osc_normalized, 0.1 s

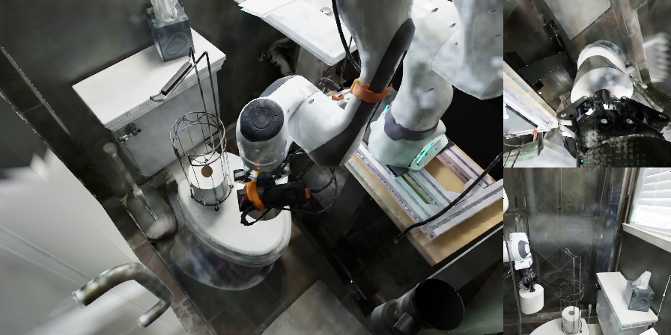R 383 -68 447, -13 -20 -97, 93 -37 -5, 17. Camera 601 274 1161, -26 -46 -85, -87 48 0

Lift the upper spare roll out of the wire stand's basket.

[0.019, -0.018, -0.088, 0.015, 0.014, -0.002, 0.21]
